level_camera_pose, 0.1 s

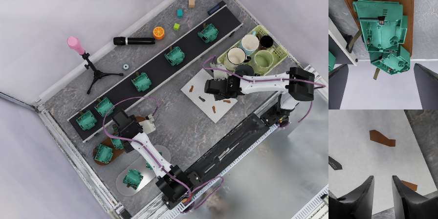R 257 1353 339, -9 93 35, 96 -1 28, 23. L -188 1277 119, -18 98 4, 47 12 -88, 82. Camera 1402, 0 98 19, 100 0 0
R564838335491593535596499528023 L453819280482598504547512412082

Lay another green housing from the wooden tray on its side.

R564838335491593535596500527024 L452823279484599502547509412083
